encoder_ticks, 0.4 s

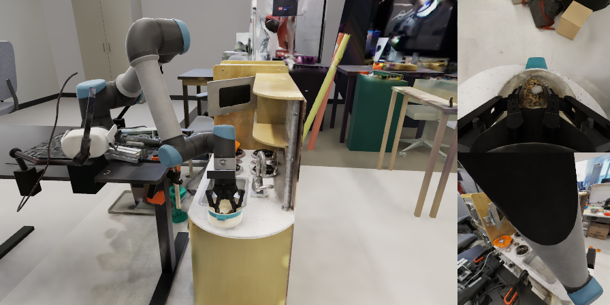R joints -213 -34 100 -170 -105 57, 601 -305 32, 6 -35 -93, -100 2 -7, 42. Camera 719 -1146 601, -12 92 -37, 99 13 0
-372,1658,3182,113,849,2697,42

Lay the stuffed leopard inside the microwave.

-373,1652,3186,116,849,2698,0
